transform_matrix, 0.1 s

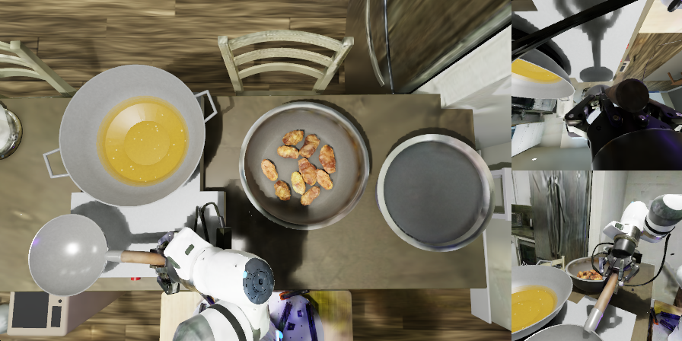R 320 232 260, -1 72 -70, -100 1 2, 31. Camera 454 -13 1011, 10 1 -99, -1 -100 -1
matrix: -0.023 -1.000 -0.011 0.320 -0.696 0.008 0.718 0.232 -0.718 0.024 -0.696 0.260; gripper: 0.031

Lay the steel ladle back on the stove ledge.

matrix: -0.011 -1.000 0.005 0.323 -0.694 0.011 0.720 0.234 -0.720 0.005 -0.694 0.218; gripper: 0.000
